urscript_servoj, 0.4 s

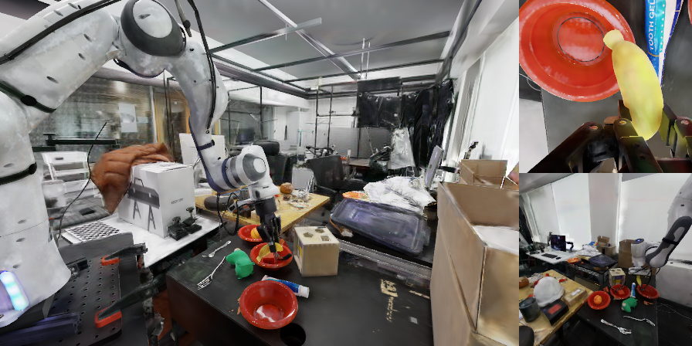R joints 10 42 -14 -115 -32 155 91, 583 -76 172, 1 -35 -94, 90 42 -15, 27. Camera 179 -564 558, 56 80 -20, 82 -57 0
servoj([0.1758, 0.7373, -0.2393, -2.0059, -0.5613, 2.7070, 1.5942])
rq_move(175)

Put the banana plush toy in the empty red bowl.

servoj([0.0509, 0.7623, -0.2263, -2.0809, -0.6086, 2.8772, 1.4330])
rq_move(254)
